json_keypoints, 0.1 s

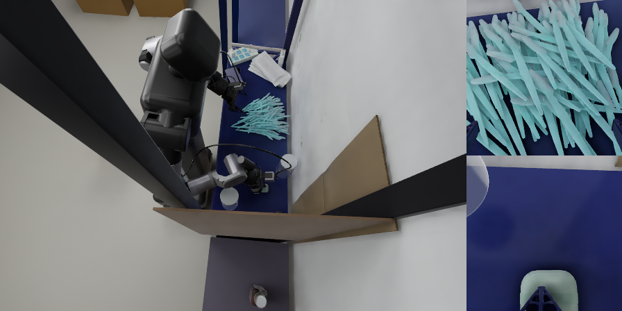R 374 -221 28, 61 3 -79, 5 -100 0, 0. L 239 217 113, 80 -13 -58, -15 -99 0, 103. Camera 235 -549 1176, -3 39 -92, 100 8 0
{"right": {"points": [301.2, -225.1, 123.0, 373.4, -211.4, 27.6, 374.4, -231.4, 27.7]}, "left": {"points": [142.9, 231.9, 183.3, 229.6, 155.8, 113.3, 248.6, 277.7, 113.1]}}

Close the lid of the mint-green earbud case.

{"right": {"points": [300.9, -224.8, 131.8, 372.9, -211.2, 36.3, 373.9, -231.1, 36.3]}, "left": {"points": [139.6, 239.7, 182.4, 224.6, 161.9, 112.1, 246.6, 283.3, 112.7]}}
